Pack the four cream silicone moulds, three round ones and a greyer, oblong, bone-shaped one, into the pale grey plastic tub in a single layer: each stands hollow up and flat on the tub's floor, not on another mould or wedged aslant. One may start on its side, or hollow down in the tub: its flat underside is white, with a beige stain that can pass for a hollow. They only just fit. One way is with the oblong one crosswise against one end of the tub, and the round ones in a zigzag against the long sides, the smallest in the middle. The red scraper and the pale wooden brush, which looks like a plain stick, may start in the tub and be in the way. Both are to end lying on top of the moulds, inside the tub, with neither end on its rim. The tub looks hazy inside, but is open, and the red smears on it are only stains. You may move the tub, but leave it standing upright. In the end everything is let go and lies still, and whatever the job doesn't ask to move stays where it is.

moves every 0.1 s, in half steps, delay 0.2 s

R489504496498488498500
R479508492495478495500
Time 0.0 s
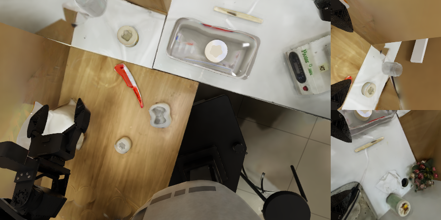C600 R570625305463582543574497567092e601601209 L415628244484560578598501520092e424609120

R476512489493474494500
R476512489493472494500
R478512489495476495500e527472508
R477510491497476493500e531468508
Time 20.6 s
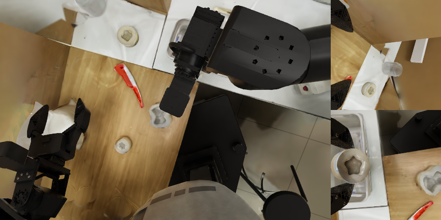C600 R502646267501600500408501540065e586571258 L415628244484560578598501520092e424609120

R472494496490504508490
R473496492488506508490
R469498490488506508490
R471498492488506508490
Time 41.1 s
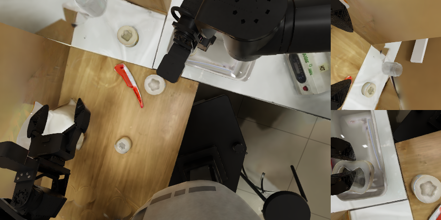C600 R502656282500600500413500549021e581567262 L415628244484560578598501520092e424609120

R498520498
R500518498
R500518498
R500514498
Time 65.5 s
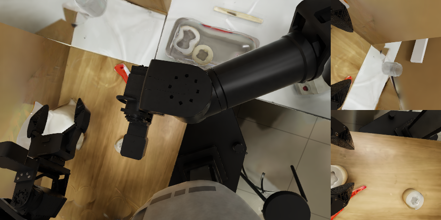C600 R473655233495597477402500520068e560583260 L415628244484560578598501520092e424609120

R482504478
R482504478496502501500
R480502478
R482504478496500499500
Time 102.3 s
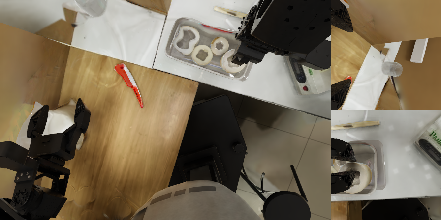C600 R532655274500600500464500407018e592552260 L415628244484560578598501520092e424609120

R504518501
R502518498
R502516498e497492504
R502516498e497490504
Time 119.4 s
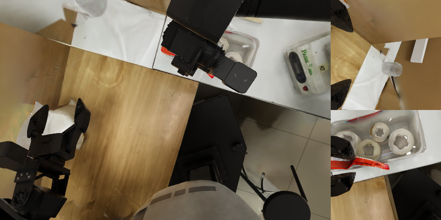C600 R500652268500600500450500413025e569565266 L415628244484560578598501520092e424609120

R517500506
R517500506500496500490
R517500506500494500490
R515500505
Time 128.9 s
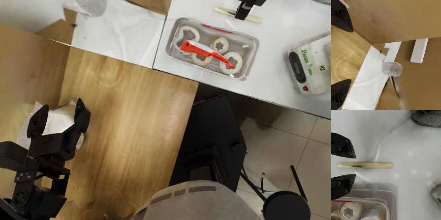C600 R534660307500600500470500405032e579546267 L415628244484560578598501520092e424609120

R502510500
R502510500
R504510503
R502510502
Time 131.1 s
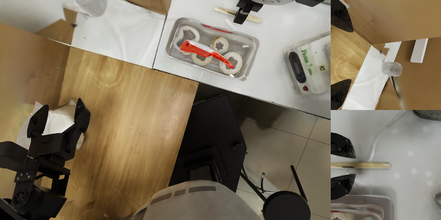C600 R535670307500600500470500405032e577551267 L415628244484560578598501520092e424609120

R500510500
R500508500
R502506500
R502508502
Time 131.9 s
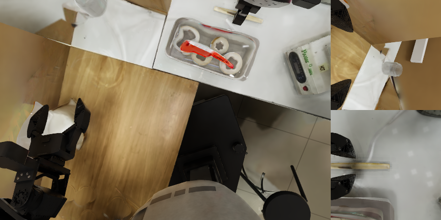C600 R535673307500600500470500405032e576553267 L415628244484560578598501520092e424609120

R502506502
R502504500500500500468
R500500500500500500468
R500500500500500500477
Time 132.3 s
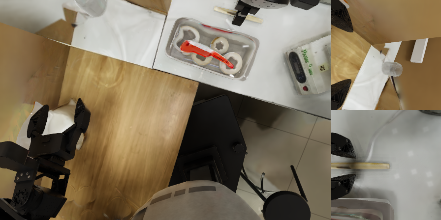C600 R535675307500600500470500405023e575553267 L415628244484560578598501520092e424609120

R500500500500500500490
R500500500500500500490
R500500500500500500490
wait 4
R500482500
R500464500
R498424502
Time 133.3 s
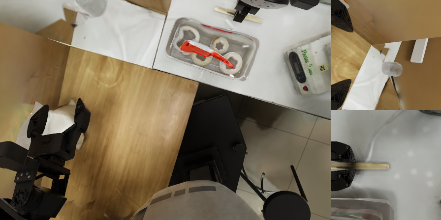C600 R535674307500600500470500405011e576553267 L415628244484560578598501520092e424609120

R494392501
R462398484
R438420463502502502490
R444458462
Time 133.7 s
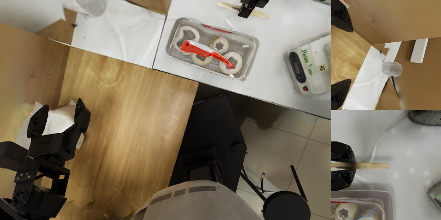C600 R535660306501600499469500405011e579546267 L415628244484560578598501520092e424609120

R463484480
R479498481
R478500477
R476498479
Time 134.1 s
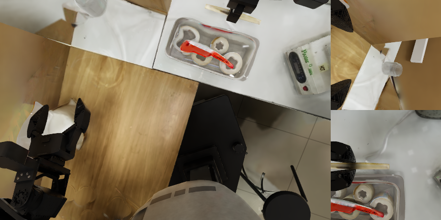C600 R526652300500600500469500405011e577543267 L415628244484560578598501520092e424609120

R476500479
R476500479
R478500479e485488505
R486498487e487484503
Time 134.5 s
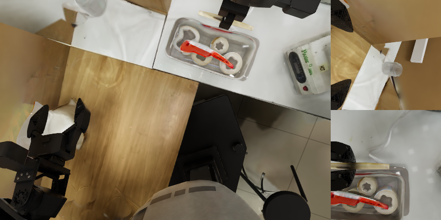C600 R522652296500600500468500405011e575544268 L415628244484560578598501520092e424609120

R493496494
R487498491502502500490
R482498486
R482500486
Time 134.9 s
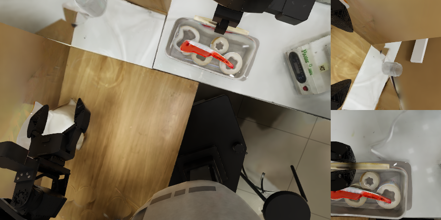C600 R519652293500600500468500405011e573542268 L415628244484560578598501520092e424609120

R484500489
R486500489
R488498489e487490502
R488498489e487488502
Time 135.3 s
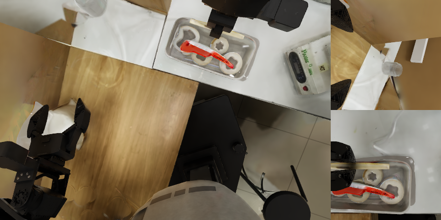C600 R516652291500600500468500405011e572542269 L415628244484560578598501520092e424609120

R493498494
R493498496
R493498494
R491498494
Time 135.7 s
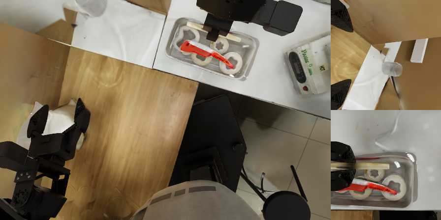C600 R514652289500600500468500405011e570541269 L415628244484560578598501520092e424609120

R491498494
R491498494
R491498494
R489500492
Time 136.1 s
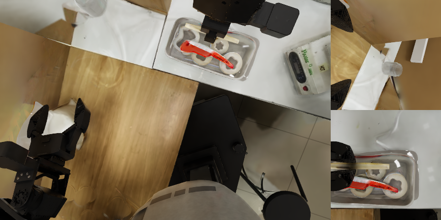C600 R513652288500600500468500405011e569541269 L415628244484560578598501520092e424609120

R489500492
R491500492
R491498492
R493498494
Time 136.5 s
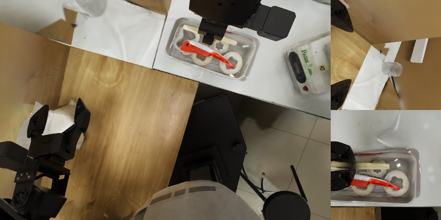C600 R512652287500600500468500405011e568541269 L415628244484560578598501520092e424609120

R495500497
hold
hold
hold
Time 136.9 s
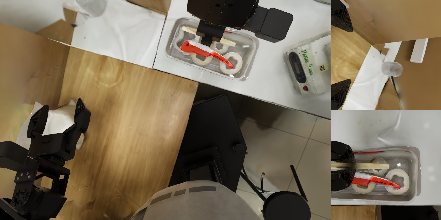C600 R511652286500600500468500405011e568542270 L415628244484560578598501520092e424609120

hold
R498508500
R498516500
R502520500
R502518500500502498490
R502516500
R500514500
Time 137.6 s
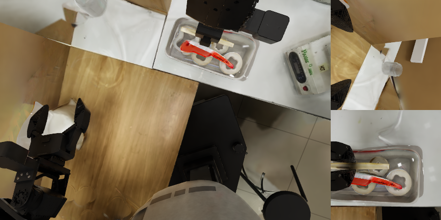C600 R510655286500600500468500405011e567543270 L415628244484560578598501520092e424609120

R502514500
R502514500
R502512498
R504510499
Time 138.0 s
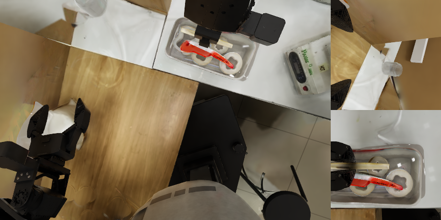C600 R510657286500600500467500406011e566544270 L415628244484560578598501520092e424609120

R502510500
R502510500
R502510500
R504510501
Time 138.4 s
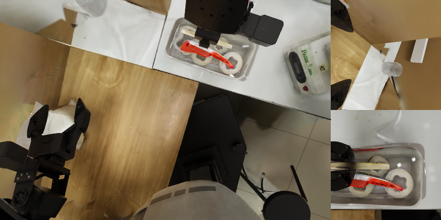C600 R510659286500600500467500406011e566546270 L415628244484560578598501520092e424609120

R502510500
R502510500
R502512500
R502512500
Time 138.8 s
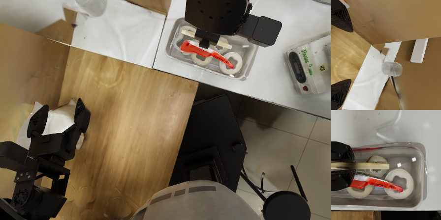C600 R510661286500600500467500406011e566547270 L415628244484560578598501520092e424609120

R502508498
R502504500
hold
hold
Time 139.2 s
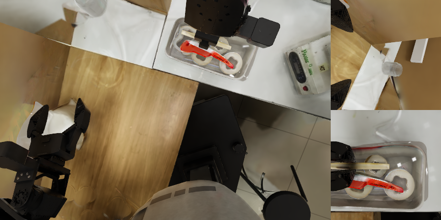C600 R510663286500600500467500406011e565547270 L415628244484560578598501520092e424609120

hold
R502502500500500500514
R502500500500500500508
R502500500500500500506
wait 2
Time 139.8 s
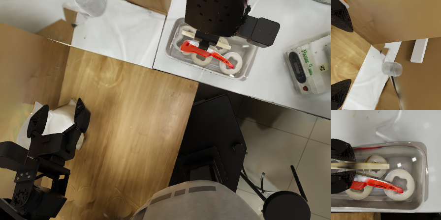C600 R510663286500600500467500406018e565547270 L415628244484560578598501520092e424609120

hold
R500470500
R502442502
R503416523500500502540
R513404537500500502540
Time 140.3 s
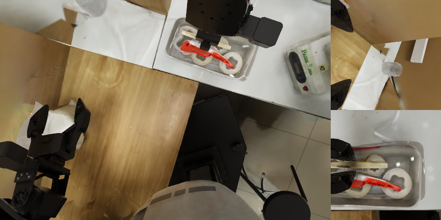C600 R511660285501600500467500406018e566545270 L415628244484560578598501520092e424609120

R523408560504500501540
R528418571504500501540
R517452546502502500535
R502482519502502500524
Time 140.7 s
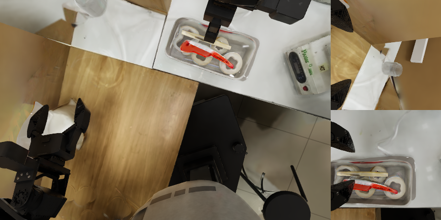C600 R515643293500600499468499405063e570537269 L415628244484560578598501520092e424609120

R498498498500500500511
hold
hold
hold
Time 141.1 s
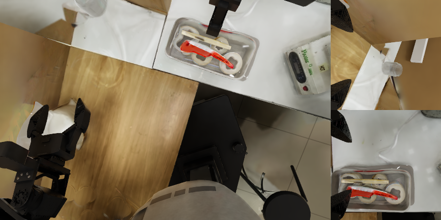C600 R516639297500600500467500406093e571534268 L415628244484560578598501520092e424609120

hold
hold
hold
hold
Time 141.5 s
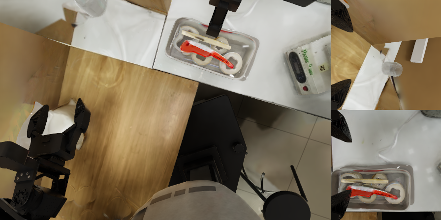C600 R517639297500600500467500406093e571534268 L415628244484560578598501520092e424609120

hold
hold
hold
hold
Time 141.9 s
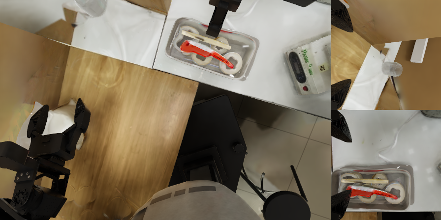C600 R516639297500600500467500406093e571534268 L415628244484560578598501520092e424609120

hold
hold
hold
hold
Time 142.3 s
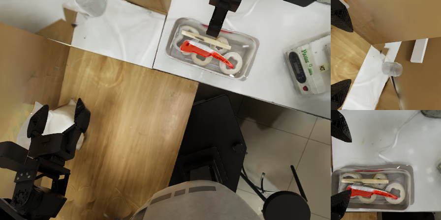C600 R516638297500600500467500406093e571534268 L415628244484560578598501520092e424609120

done
